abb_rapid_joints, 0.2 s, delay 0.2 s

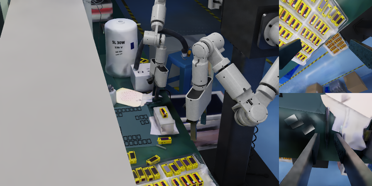R joints -2 95 -38 -67 98 51 67, 409 -180 49, 10 1 -99, 10 -100 0, 28. L joints -141 -67 125 -107 -62 132 -15, 407 424 266, -7 0 -100, -65 -76 4, 94. Camera 848 1415 1064, -18 -84 -52, -98 22 0
T_ROB_R: MoveAbsJ [-2.4,95.1,-38.4,-67.1,98.0,51.5,67.1], vmax, fine, tool0;
T_ROB_R: g_MoveTo 27.6;
T_ROB_L: MoveAbsJ [-140.8,-66.7,124.7,-106.9,-61.5,132.0,-15.4], vmax, fine, tool0;
T_ROB_L: g_MoveTo 94.0;

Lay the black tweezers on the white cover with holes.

T_ROB_R: MoveAbsJ [-6.9,96.1,-39.9,-64.1,95.8,49.4,67.1], vmax, fine, tool0;
T_ROB_R: g_MoveTo 20.4;
T_ROB_L: MoveAbsJ [-140.7,-75.0,137.2,-99.7,-57.7,123.6,-28.2], vmax, fine, tool0;
T_ROB_L: g_MoveTo 72.0;
